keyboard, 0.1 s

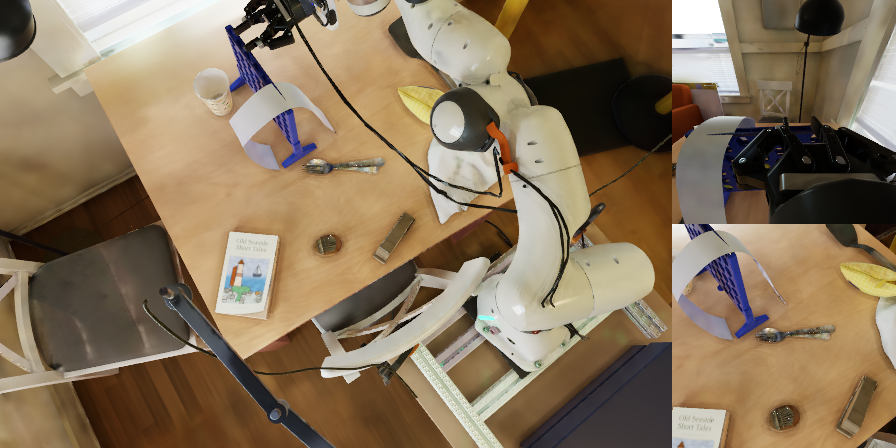R -206 974 647, -83 14 -53, -54 0 84, 45. Camera 1236, -1 97 23, 100 1 0

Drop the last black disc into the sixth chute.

> d10 r3 w3 i1 l1 z15
